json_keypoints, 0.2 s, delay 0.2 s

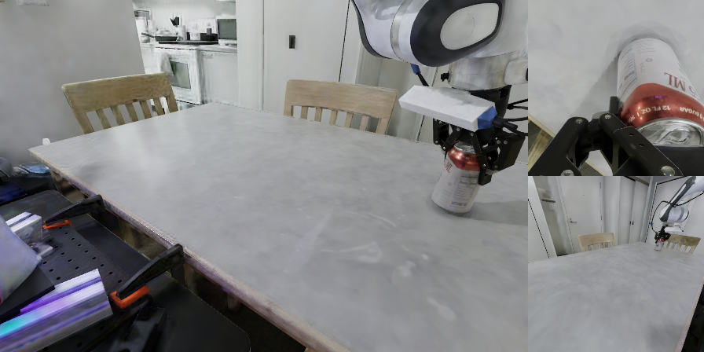R 619 -446 74, 21 -14 -97, 58 81 0, 67. Camera 26 -421 308, 71 53 -47, 60 -80 0
{"arm": {"points": [594.3, -428.4, 190.6, 593.7, -481.1, 74.3, 644.4, -410.4, 74.6]}}

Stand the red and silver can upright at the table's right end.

{"arm": {"points": [594.1, -427.9, 193.5, 593.6, -480.3, 77.3, 643.8, -410.5, 77.4]}}
